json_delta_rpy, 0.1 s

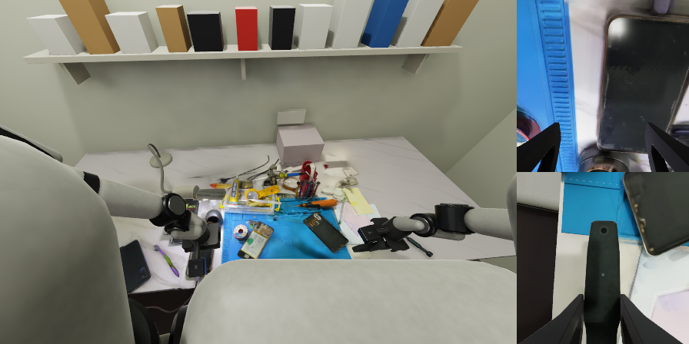R 309 -312 75, -5 27 -96, 98 20 1, 25. L 306 228 76, 5 -4 -100, -11 99 -5, 59. Base. Camera 63 59 683, 69 0 -72, 0 -100 0

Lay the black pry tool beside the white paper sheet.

{"right": {"position": {"x": -0.2, "y": -19.7, "z": -0.7}, "rotation": {"roll": -0.5, "pitch": 0.1, "yaw": -1.0}, "grip": 0.16}, "left": {"position": {"x": -1.4, "y": -8.3, "z": -1.6}, "rotation": {"roll": 0.3, "pitch": -0.1, "yaw": -2.4}, "grip": 0.71}}
